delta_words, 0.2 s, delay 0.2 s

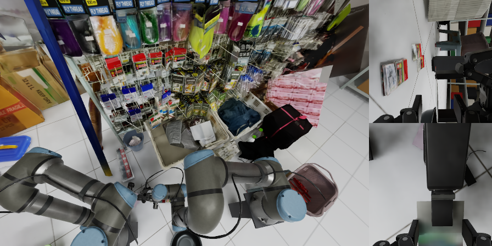R -109 1135 98, -17 98 0, 1 1 100, 59. L -136 1136 98, 99 17 0, 17 -99 0, 44. Camera 1250, 7 84 54, 100 -8 0

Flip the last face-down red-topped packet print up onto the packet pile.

R right 0 close 11 L right 0 tipaway 0 close 40
